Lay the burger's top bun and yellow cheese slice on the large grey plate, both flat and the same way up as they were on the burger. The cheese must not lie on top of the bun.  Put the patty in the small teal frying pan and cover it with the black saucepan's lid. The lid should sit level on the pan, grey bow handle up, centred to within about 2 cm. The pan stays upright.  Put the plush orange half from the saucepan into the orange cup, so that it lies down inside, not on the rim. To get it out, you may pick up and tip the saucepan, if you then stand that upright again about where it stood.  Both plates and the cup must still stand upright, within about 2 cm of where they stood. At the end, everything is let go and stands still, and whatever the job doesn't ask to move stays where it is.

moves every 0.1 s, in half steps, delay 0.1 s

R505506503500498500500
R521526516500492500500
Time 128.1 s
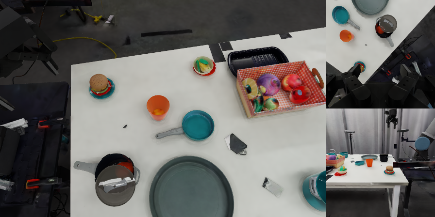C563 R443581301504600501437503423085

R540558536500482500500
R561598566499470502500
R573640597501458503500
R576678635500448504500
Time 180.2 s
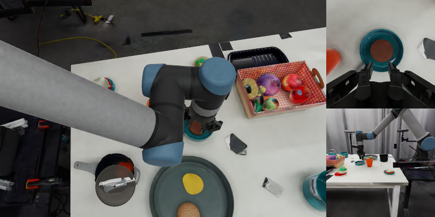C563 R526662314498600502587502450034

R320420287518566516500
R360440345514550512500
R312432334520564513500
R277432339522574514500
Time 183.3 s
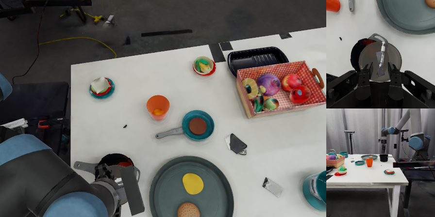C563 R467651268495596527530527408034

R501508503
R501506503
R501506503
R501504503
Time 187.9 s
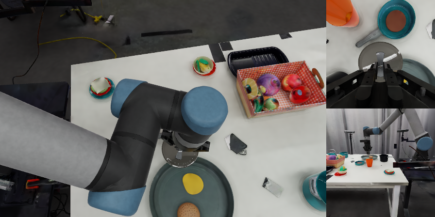C563 R515651298495600507597506478012

R606558668488410489490
R584550641491426491490
R555536598492450494490
R531524561496470495490
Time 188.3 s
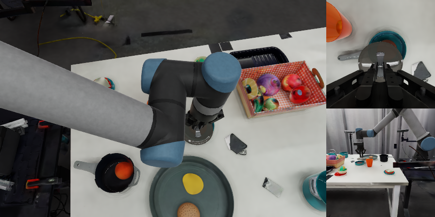C563 R528657317499600502599501515012

R516516531496484498490
R506510514498492499490
R502508505
R501506503
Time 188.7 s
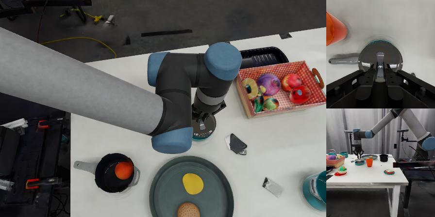C563 R531659323500600500597500524012

R500506500
R500504500
hold
hold
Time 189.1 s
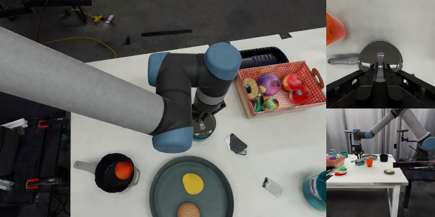C563 R531660323500600500597500525012

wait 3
R500506500
R500514500
R500520500
R500526500
R498524499
R498522499
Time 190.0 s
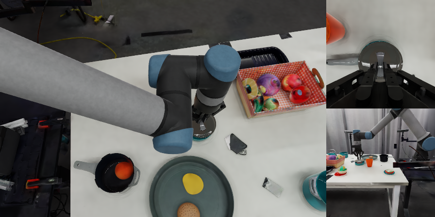C563 R531662323500600500597500525012

R496520498
R496516500
R496514500
R496512500
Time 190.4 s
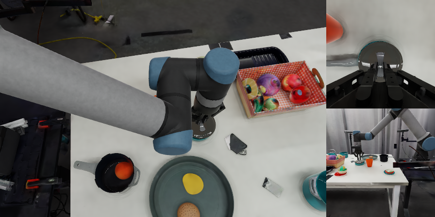C563 R531664323501600500597500525012

R496508500
R496506500
R496506498502502501514
R496504498502502501510
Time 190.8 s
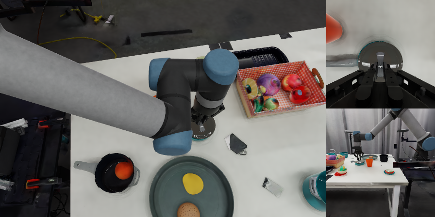C563 R531664323501600500597500525012

R496504498500500500510
R498504499500500500510
hold
hold
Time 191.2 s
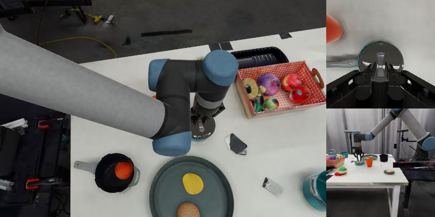C563 R531665323500600500597500524022

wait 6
R500488500
R500478500
R498468499500500500512
R496458498500500500512
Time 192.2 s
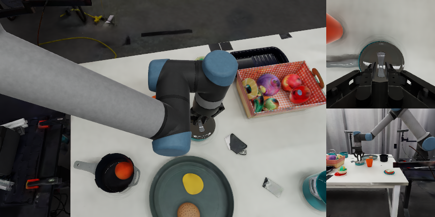C563 R531665323500600500597500524022

R496454495500500500512
R495452493500500500512
R497460494
R497470496
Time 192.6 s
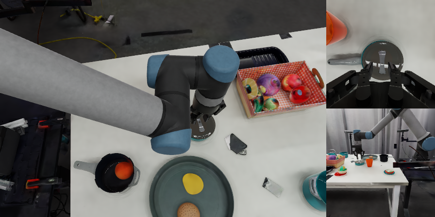C563 R530661322500600500597500525034

R499480497
R499486497
R501490498
R500492500
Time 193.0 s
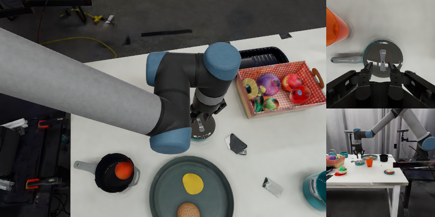C563 R530658322500600500597500525034

R500494500
hold
hold
hold
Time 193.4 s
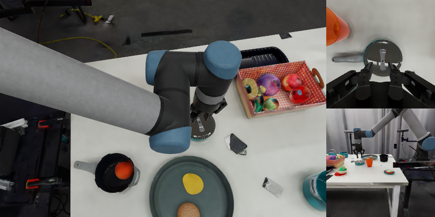C563 R530657322500600500597500525034

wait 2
R495504493
R485504472501498507500
R465506441504492513500
R444506405509488523500
R416504371516482531500
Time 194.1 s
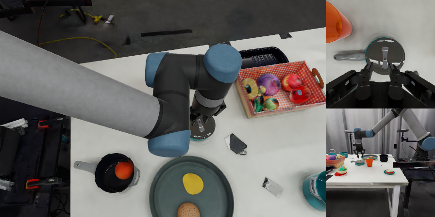C563 R528658319498600500597502526034

R389502345521478538500
R363496327530476543500
R337488320538474545500
R317478323548474543500
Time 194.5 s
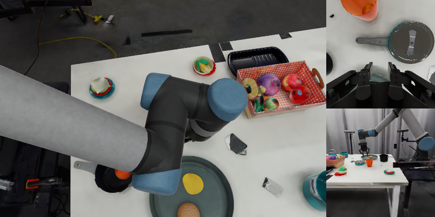C563 R516658301483598507593514534034

R303468334557474541500
R296458350565478536500
R295450370570480530500
R303442393572484522500
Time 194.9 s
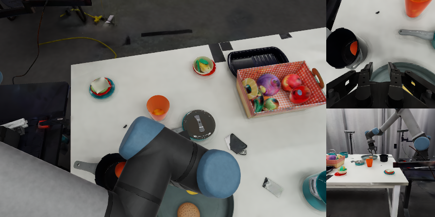C563 R493655280464590525585521548034

R316438415571488515500
R336438434569494507500
R359440454562496503500
R389448467552500500500
